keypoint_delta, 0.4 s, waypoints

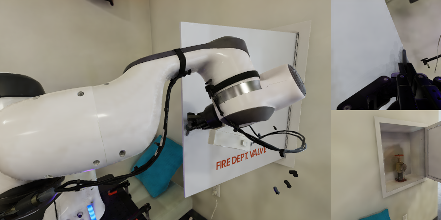R 80 185 570, -49 49 72, -87 -34 -36, 8. Camera 526, -1 20 98, 100 5 0

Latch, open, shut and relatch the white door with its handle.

R462498580506508497519514506
